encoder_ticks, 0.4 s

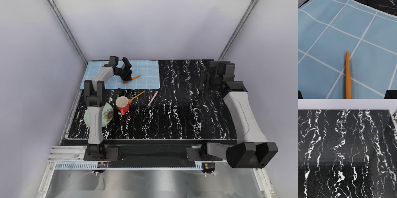R joints -1 72 72 -42 1 0, 337 -312 225, 74 -2 -67, -3 -100 1, 74. L joints -5 142 117 -32 38 45, 565 175 24, 38 -66 -65, -88 -48 -3, 31. Camera -116 9 853, 51 1 -86, 0 -100 -1
2041,2872,2867,1575,2057,2051,74,1993,3658,3384,1684,2485,2561,31

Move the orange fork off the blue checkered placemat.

2041,2872,2867,1575,2057,2051,74,1993,3664,3365,1686,2475,2554,0
